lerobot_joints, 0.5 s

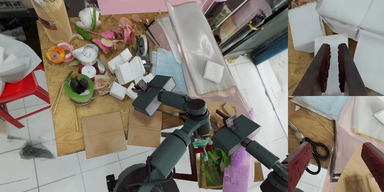R joints 126 -68 18 128 -3 -94 -127, 405 -228 112, 75 16 -64, 32 -94 14, 53. L joints -140 -132 146 -24 15 87 -102, 585 52 87, 51 35 -79, 60 -80 4, 7. Camera 407 221 721, 21 -28 -94, -24 -94 23
{"right_j1.pos": 126.3, "right_j2.pos": -67.9, "right_j3.pos": 18.4, "right_j4.pos": 127.8, "right_j5.pos": -2.9, "right_j6.pos": -94.3, "right_j7.pos": -126.6, "right_grip.pos": 62, "left_j1.pos": -139.5, "left_j2.pos": -132.3, "left_j3.pos": 146.0, "left_j4.pos": -23.7, "left_j5.pos": 14.9, "left_j6.pos": 87.4, "left_j7.pos": -101.6, "left_grip.pos": 9}

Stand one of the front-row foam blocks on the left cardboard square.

{"right_j1.pos": 125.9, "right_j2.pos": -67.6, "right_j3.pos": 18.3, "right_j4.pos": 127.9, "right_j5.pos": -3.1, "right_j6.pos": -94.3, "right_j7.pos": -126.5, "right_grip.pos": 62, "left_j1.pos": -138.2, "left_j2.pos": -132.2, "left_j3.pos": 146.6, "left_j4.pos": -25.8, "left_j5.pos": 15.2, "left_j6.pos": 89.0, "left_j7.pos": -101.8, "left_grip.pos": 6}
